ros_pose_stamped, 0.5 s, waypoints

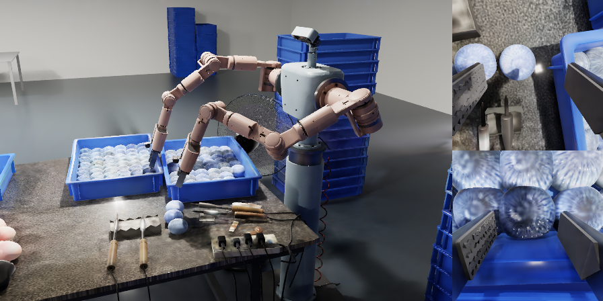R 671 -341 92, 31 -4 -95, -13 -99 0, 57. L 626 66 164, 29 -28 -92, -31 -93 18, 73. Camera 986 1615 864, -32 -88 -34, -94 34 0
right_pose: {position: {x: 0.6711, y: -0.3405, z: 0.0916}, orientation: {x: 0.985, y: -0.066, z: 0.161, w: 0.011}}
right_gripper: {position: 0.0573}
left_pose: {position: {x: 0.6264, y: 0.0663, z: 0.1642}, orientation: {x: 0.969, y: -0.142, z: 0.165, w: 0.119}}
left_gripper: {position: 0.0725}

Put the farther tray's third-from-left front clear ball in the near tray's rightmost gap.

right_pose: {position: {x: 0.6760, y: -0.3443, z: 0.0660}, orientation: {x: 0.985, y: -0.072, z: 0.159, w: 0.007}}
right_gripper: {position: 0.0564}
left_pose: {position: {x: 0.6249, y: 0.0666, z: 0.1607}, orientation: {x: 0.969, y: -0.140, z: 0.165, w: 0.117}}
left_gripper: {position: 0.0729}
